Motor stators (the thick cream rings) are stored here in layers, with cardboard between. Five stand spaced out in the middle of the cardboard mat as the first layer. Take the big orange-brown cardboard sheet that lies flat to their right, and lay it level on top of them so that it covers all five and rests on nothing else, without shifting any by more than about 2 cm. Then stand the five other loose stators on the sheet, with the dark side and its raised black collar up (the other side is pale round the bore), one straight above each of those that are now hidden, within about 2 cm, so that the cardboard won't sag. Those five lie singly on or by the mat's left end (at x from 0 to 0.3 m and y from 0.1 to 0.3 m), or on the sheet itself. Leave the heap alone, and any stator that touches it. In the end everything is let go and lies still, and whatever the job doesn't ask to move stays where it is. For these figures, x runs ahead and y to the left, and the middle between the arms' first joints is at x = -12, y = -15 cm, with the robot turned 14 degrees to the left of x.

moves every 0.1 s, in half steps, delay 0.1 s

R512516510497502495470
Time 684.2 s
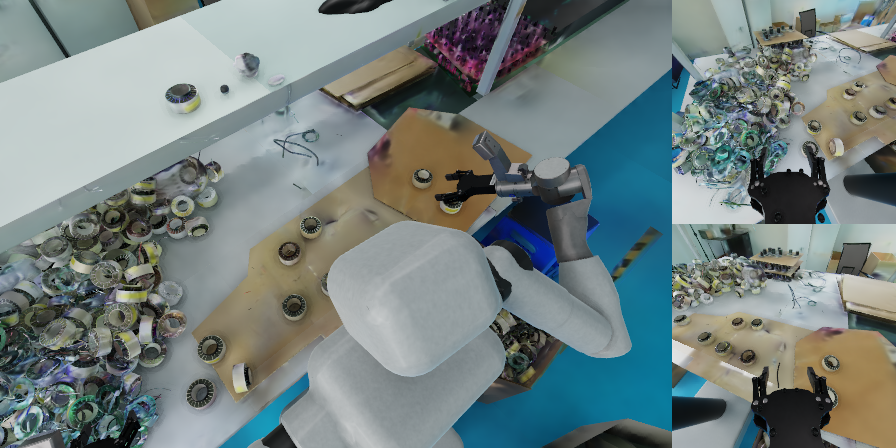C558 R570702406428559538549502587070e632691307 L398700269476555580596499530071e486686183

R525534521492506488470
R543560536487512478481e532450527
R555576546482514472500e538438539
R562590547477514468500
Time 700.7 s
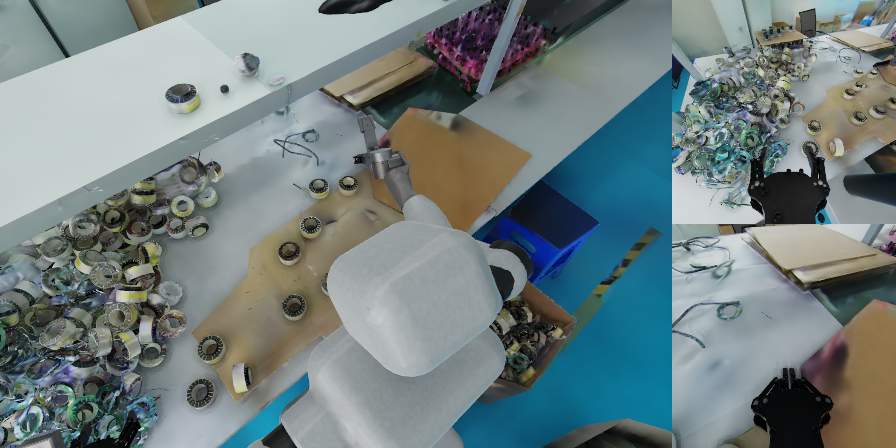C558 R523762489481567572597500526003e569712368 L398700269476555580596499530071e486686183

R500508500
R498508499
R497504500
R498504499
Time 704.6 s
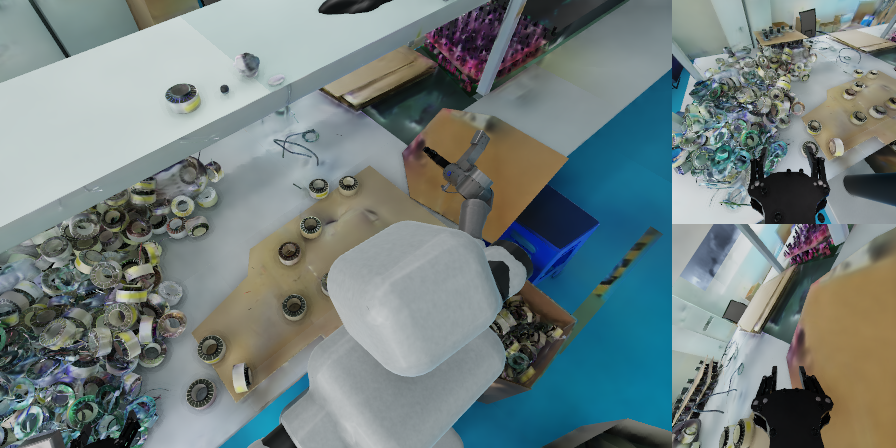C558 R583740469471538588562577487039e581726335 L398700269476555580596499530071e486686183

R613500412506514536500
R611504411507508529500
R613506409507506526500
R613512409505504525500e565486432
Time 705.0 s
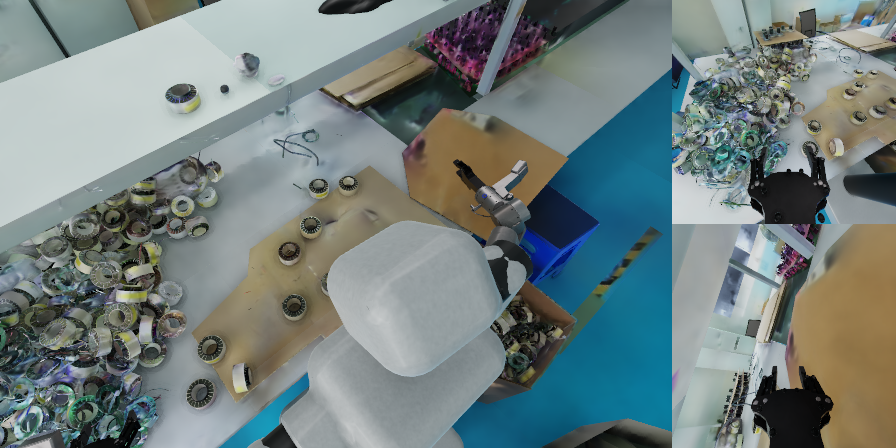C558 R604738451468525591539591489039e585726322 L398700269476555580596499530071e486686183

R611512411505504525500e575478430
R616516409505504522500
R613512409506504524500
R611510411505504525500
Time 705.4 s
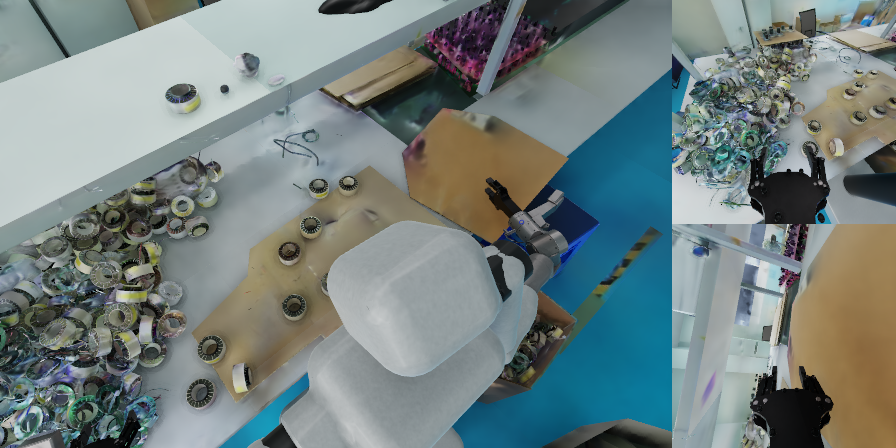C558 R625739433465512593520598495039e598722311 L398700269476555580596499530071e486686183

R610514412505504525500e581450453
R609516414505504525500e587442458
R581556432499502517500
R557578457498502512500
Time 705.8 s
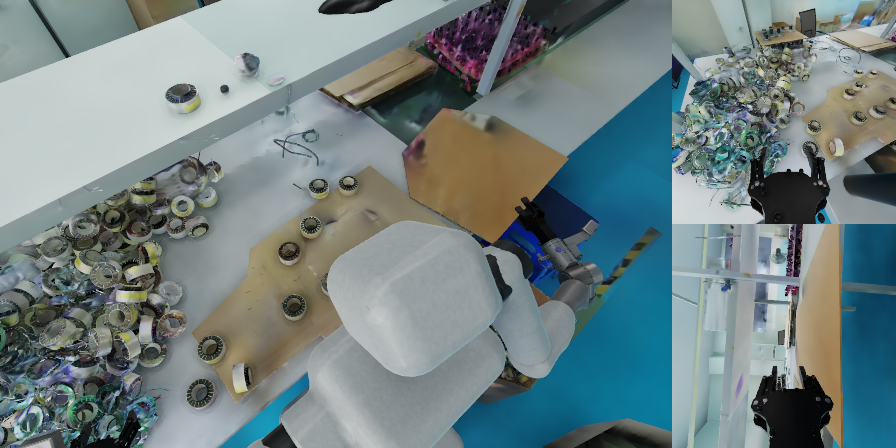C558 R645742417466500594503600501040e611714307 L398700269476555580596499530071e486686183

R524594484498500506500
R508598499
R496576507
R496554507
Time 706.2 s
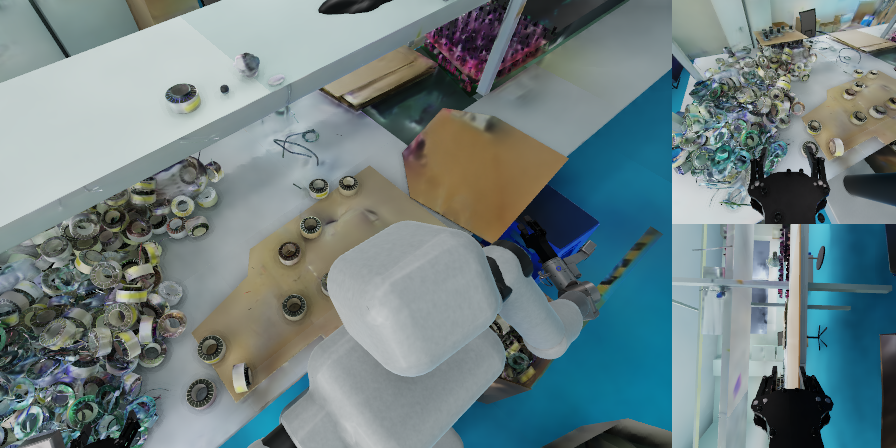C558 R648760415466500594501600500040e617711316 L398700269476555580596499530071e486686183

R498526506
R499508504
hold
hold
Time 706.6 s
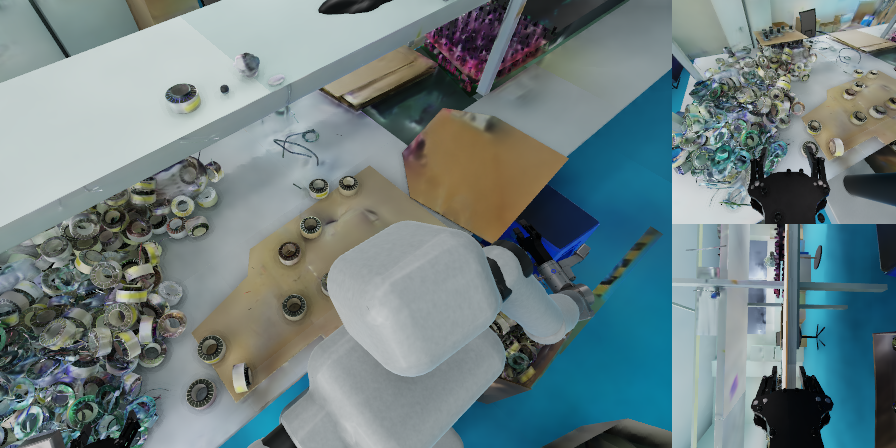C558 R648763416466500594500600500040e618711322 L398700269476555580596499530071e486686183

hold
R495498522
R489498541
R486496551
R487498549
R487498544502498501500
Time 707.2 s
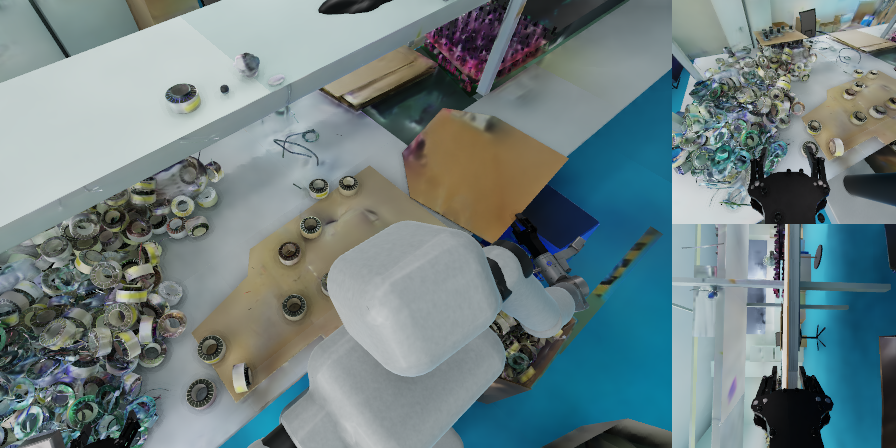C558 R646763424466500594500600500040e617711327 L398700269476555580596499530071e486686183

R488498539
R492500525500498500460
R497500510500500500460
R500502500500500500474
